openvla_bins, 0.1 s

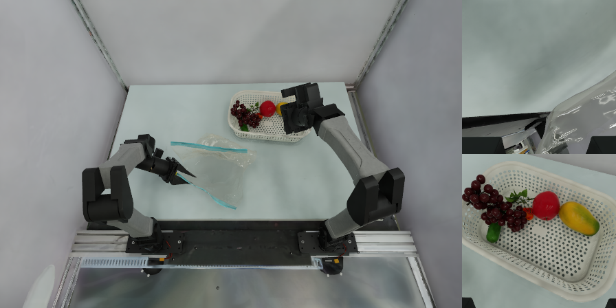R 219 -93 927, -18 -14 97, 95 -28 13, 40. L -143 93 916, 78 33 53, 42 -91 -5, 22. Camera 955, -3 -50 -87

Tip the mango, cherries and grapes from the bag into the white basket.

128 128 128 128 128 128 138 128 129 130 128 128 128 0
